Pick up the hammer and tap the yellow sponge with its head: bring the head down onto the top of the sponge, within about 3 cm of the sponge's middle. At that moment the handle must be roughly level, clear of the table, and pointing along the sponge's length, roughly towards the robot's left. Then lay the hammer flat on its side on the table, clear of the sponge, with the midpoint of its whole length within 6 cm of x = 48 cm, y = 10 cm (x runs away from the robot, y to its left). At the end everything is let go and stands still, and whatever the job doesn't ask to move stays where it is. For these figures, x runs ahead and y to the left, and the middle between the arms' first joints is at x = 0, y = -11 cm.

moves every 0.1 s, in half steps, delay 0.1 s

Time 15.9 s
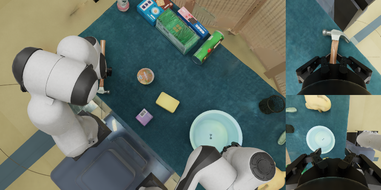C579 R574730234498600499429498429085e490645152 L445805334501598481400500492018e445644291

hold
hold
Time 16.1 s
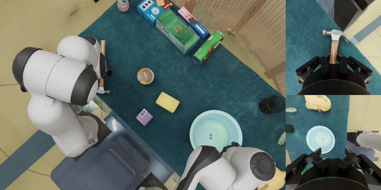C579 R574730234498600499429498429085e490645152 L445805334501598481400500492019e445644291

hold
L500498500500500500506
L500496500500500500506
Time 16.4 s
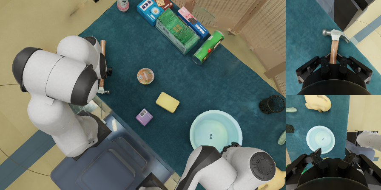C579 R574730234498600499429498429085e490645152 L445805334501598481400500492020e445644291

L500494500500500500514
L500492500500500500509
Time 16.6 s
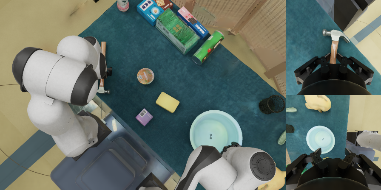C579 R574730234498600499429498429085e490645152 L445805334501598481400500492026e444644291

L500490500500500500522
L501488499500500500514
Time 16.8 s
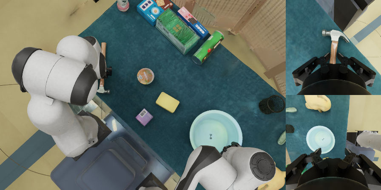C579 R574730234498600499429498429085e490645152 L445805335501598481400500492035e444644291

L503488497500500500513
L500500500
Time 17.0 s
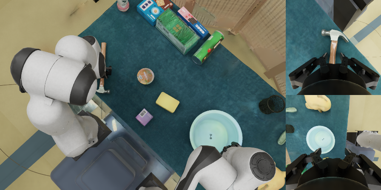C579 R574730234498600499429498429085e490645152 L444805335501598481400500492048e444644291

L500500500
hold
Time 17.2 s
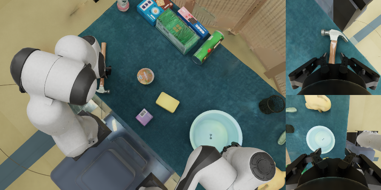C579 R574730234498600499429498429085e490645152 L444805335501598481400500492048e444644291

hold
L503498494503504500500
L504494490506508500500
L506494489507508499500
L507494484510512498500
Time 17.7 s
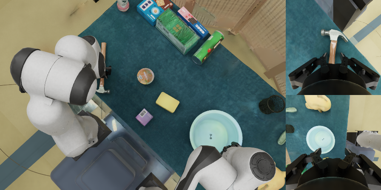C579 R574730234498600499429498429085e490645152 L444805335501598482400499493048e444644291

L510496479511514500500
L510498476511516497500
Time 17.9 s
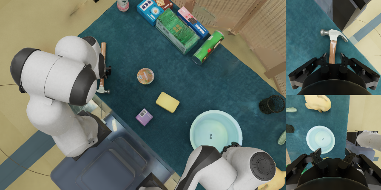C579 R574730234498600499429498429085e490645152 L444805335500599484400499494048e444644290

L512500473510516498500
L512500473506512497500
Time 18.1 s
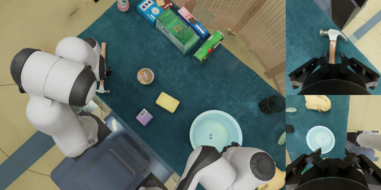C579 R574730234498600499429498429085e490645152 L444805335499599487400499498048e444644290

L511498472503508497500
L508498474501506496500
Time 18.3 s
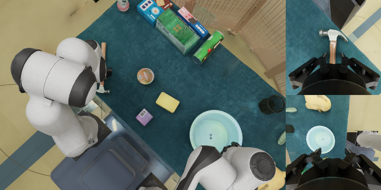C579 R574730234498600499429498429085e490645152 L444805334498599487400498499048e444644290

L508496477
L508496477
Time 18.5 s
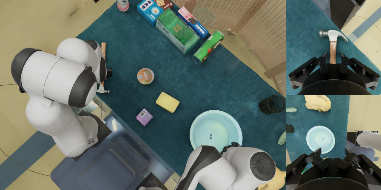C579 R574730234498600499429498429085e490645152 L444805334498599487400498500048e444644290

L508496477
L507498479501502496460
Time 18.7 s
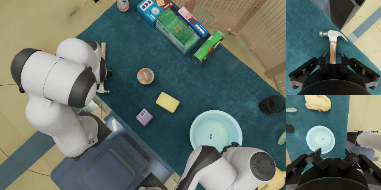C579 R574730234498600499429498429085e490645152 L444805334499599487400499500048e444643289

L505498483500502497460
L504498484501502499460
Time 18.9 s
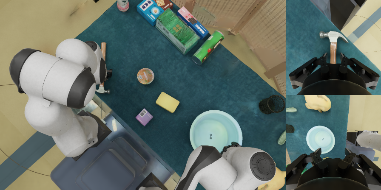C579 R574730234498600499429498429085e490645152 L446805334500599488400500501031e443643289

L500500500
L500500500500500500511
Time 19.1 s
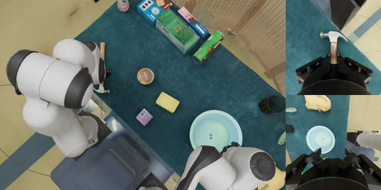C579 R574730234498600499429498429085e490645152 L444804334500599488400500499020e442643289

L503500500500500500511
L499500501500500500511
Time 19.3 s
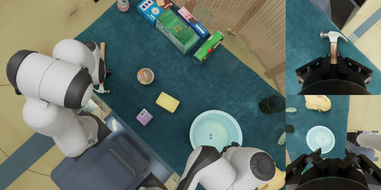C579 R574730234498600499429498429085e490645152 L445804333500599488400500500027e442643288

hold
hold
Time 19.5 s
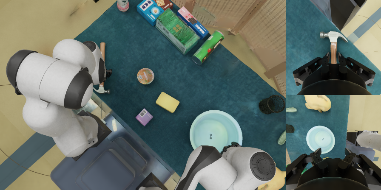C579 R574730234498600499429498429085e490645152 L445804333500599488400500500031e442643288

hold
L499498501500498500496
hold
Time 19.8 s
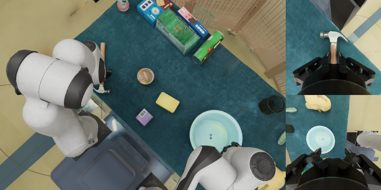C579 R574730234498600499429498429085e490645152 L445804333500599488400500500031e442643288

L499498501500500500492
L499498501500500500495
